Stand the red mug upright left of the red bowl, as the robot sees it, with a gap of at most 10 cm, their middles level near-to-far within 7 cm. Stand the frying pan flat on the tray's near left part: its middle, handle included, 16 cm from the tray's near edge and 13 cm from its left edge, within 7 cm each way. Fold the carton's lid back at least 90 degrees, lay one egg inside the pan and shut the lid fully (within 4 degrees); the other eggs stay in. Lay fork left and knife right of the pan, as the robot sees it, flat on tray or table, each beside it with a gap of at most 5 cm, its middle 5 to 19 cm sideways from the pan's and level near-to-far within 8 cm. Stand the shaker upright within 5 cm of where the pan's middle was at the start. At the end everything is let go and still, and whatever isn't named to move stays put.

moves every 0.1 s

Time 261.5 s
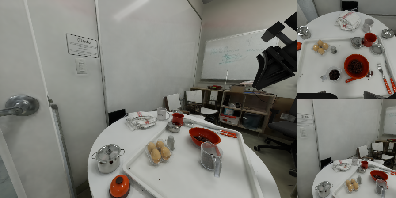C515 R596510342443567547563500577074

R505511509
R510522517
R514530518498500497500
R518541515495497492490
R516543516494495491490
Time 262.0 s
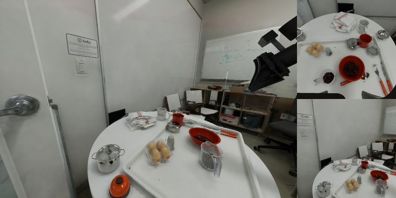C515 R600514350443566550565499576064

R516550520492495490500
R512543511492495491500
R512542511493494492490
R513541513493494492492
R518549518492494490500
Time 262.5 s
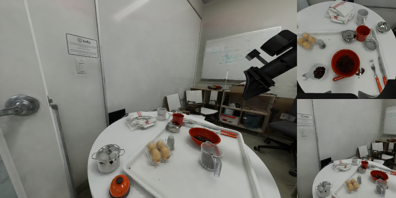C515 R605526358448573544563498578055

R514542511492495492500
R513540511493495493489
R514540513493495493491
R518547518492495491500
R514538512494495493500
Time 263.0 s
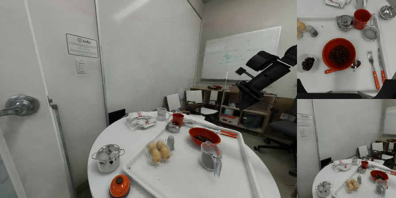C515 R610540365454581536560499580048

R512532515495495494490
R511530518496495494491
R515538523494495493500
R512531516495496494500
R512529517496496494491
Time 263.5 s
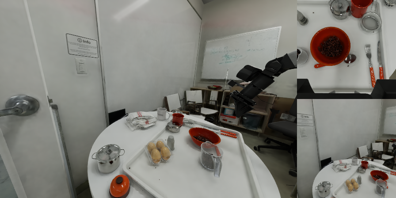C515 R615552372460587529557499582034

R512529520496495494493
R516536525495495493500
R515531516495496494500
R515532513494496494500
R514532516494496494500
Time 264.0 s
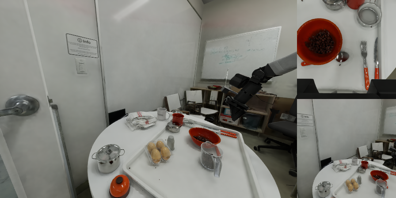C515 R619561381465590525554498584030

R517538522494496492500
R516532512494497493500
R518533512494497493500
R519533516494497492500
R521537521494497491500
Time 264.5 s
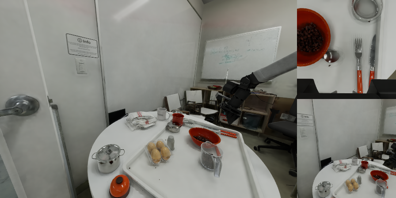C515 R622572390469593519551500586030

R520534512494497492500
R518531509495498493500
R516526508496498494500
R515524509497499495500
R516523505496499495500
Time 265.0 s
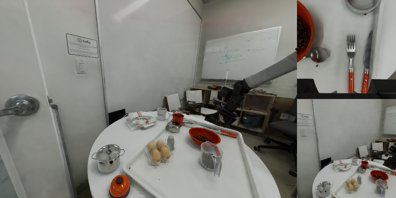C515 R626579395473595516549500587030

R515522502496500495500
R514520501496500496500
R513519500496500496500
R513519500496500496500
R513520499496500496500
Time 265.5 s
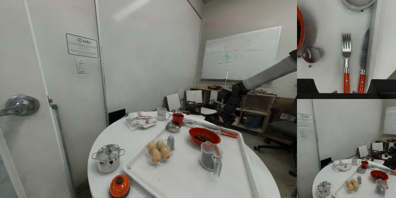C515 R628583398474595515549500587030

R513520498496500496500
R512517497496500496500
R511515496496500496500
R510513496497500497500
R509513495497500497500
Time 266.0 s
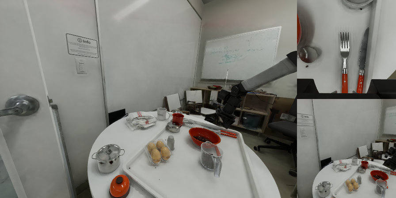C515 R628584399474596515548499588030

R510513494496500497500
R509513494496500497500
R508512495497500497500
R506507497
R503502498
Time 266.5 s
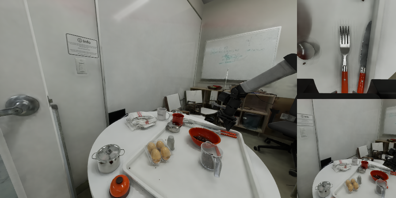C515 R630587398477596512548501588030

hold
hold
hold
hold
hold
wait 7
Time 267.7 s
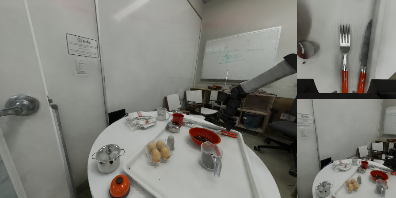C515 R631587397477597512548501588030

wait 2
R498508501
R496514502
R496515502
R496520500
R496520500
R496519500
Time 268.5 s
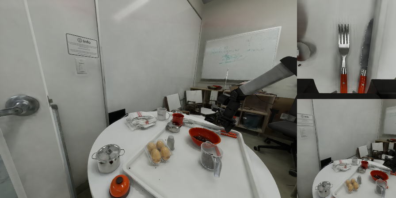C515 R630591398477597512548500588030

R496517499
R496516499
R495515499
R495516499
R495516499
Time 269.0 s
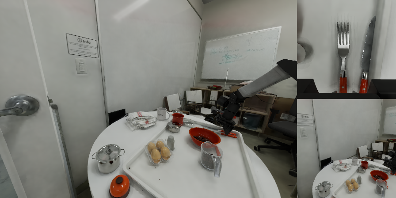C515 R630595398477597512548500588030

R494513498
R495510499
R495507499
R495507500
R494507499
R494507499
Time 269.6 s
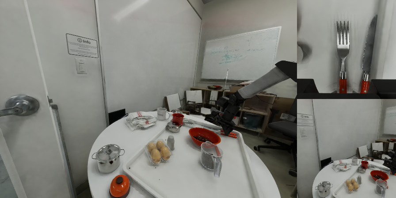C515 R630597398477597512548500588030

R496506499
R497504499
R497501500
R498500501
R498500501
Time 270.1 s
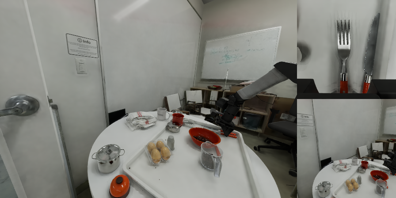C515 R630598398478597512549501587030

hold
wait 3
R499500501500499500470
R499500501500499500470
R499500500500500500484
R499499500500500501489
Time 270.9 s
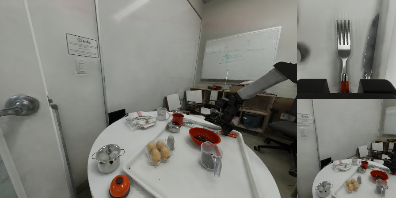C515 R630598398478597512549500587012

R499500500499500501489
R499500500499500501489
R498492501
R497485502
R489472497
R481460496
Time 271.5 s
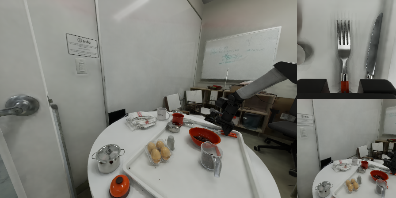C515 R629597396479597508548503588012

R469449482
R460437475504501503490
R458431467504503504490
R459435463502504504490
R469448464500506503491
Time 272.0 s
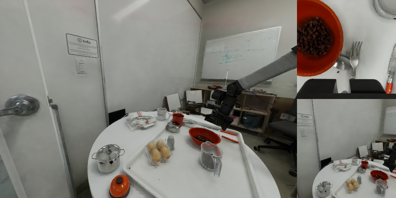C515 R612579383476597507546505589000

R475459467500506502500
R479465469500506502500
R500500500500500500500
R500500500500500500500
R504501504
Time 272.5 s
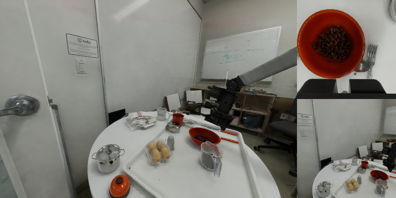C515 R605576375476597505546507588000

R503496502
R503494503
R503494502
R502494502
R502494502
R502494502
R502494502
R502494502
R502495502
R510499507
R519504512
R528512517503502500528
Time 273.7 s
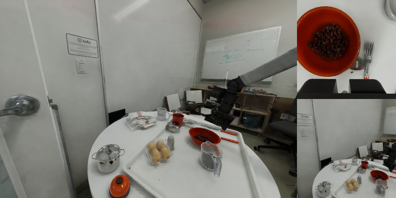C515 R608576378476597506548506587003

R529517517504502500528
R526518511504501499523
R521516508503499498500
R518514506502498497500
R516512507502499498500
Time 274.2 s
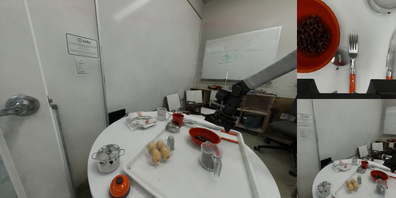C515 R617581384475596512550502586029

R515513506
R514514503
R511514502
R510516501499499497500
R511517500499499497500
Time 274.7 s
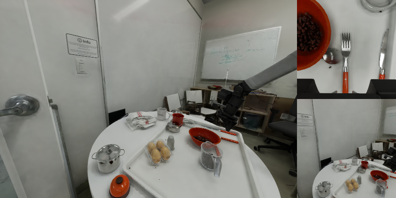C515 R620581387475596515550500586029

R512519500499499497500
R511519498498499497500
R509518496497500497500
R506518494497499497500
R505518494497499497500
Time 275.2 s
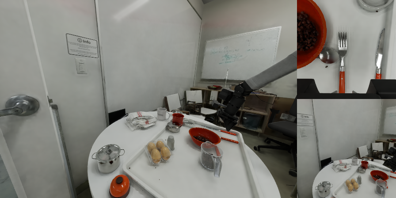C515 R622581388474595516550499586029

R505518494497499497500
R505517494497500497500
R505515494497500497500
R504509496
R501502500
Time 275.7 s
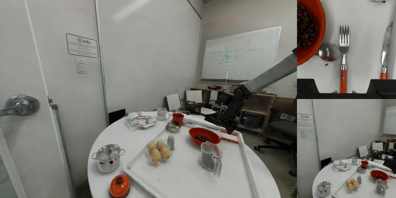C515 R623586386477596513550501587029

hold
hold
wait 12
R497508501
R495514501500501500500
R496516499
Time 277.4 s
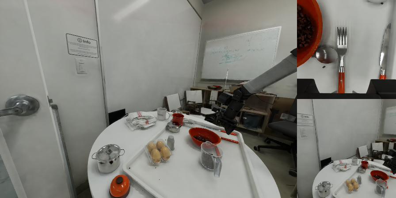C515 R623588387477596514550499586029

R498517496
R497514498
R496512498
R497512497
R498511497
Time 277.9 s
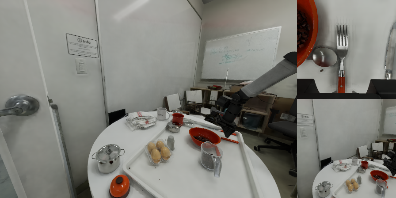C515 R622593387477596514550500586029

R498511497
R498511498
R498510498
R499508496
R499505497
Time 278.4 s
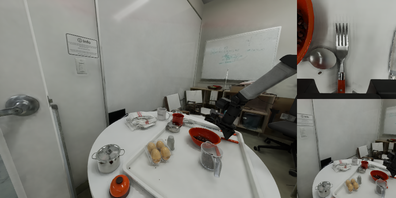C515 R622596387477596514550500586029

R498503498
R498502498
R498503497
R498503497
R499502498
R500502498
hold
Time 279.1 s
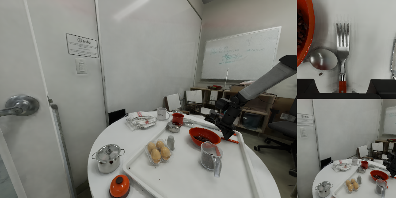C515 R622596387477596513551500586029

hold
hold
R500503498
R499505497
R500506496
R501505494
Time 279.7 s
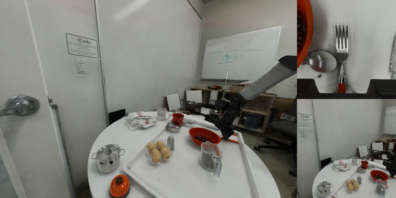C515 R621597388477596515551499586029

R502504493
R502503494
R502503493
R502503493
R502503494
R501501497
hold
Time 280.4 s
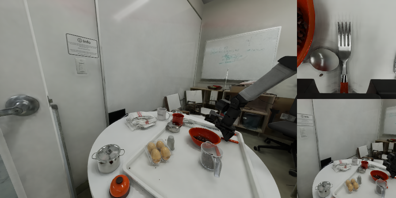C515 R621598386478597513551500586029

hold
R500500500500501500471
R500500499500501500471
R500500499499500501485
R500500499499500501489
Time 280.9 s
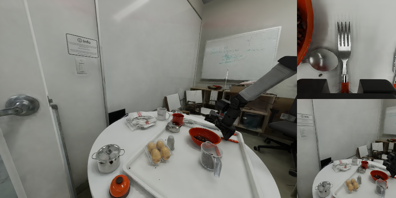C515 R621598386478597514552499586012

R500500499499500501489
R500500499499500500489
R500493500
R500485502
R499468506
R496451512
R484435508504500503490
R473425503506501505490
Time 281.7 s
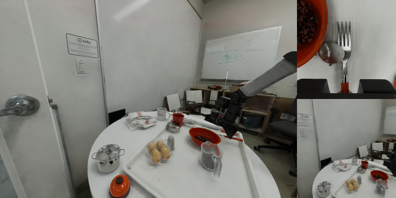C515 R622590381481598505552506585012

R461426492507502506490
R451431483506502506490
R453445477505502505490
R460458476503503505490
R467467477502504504490
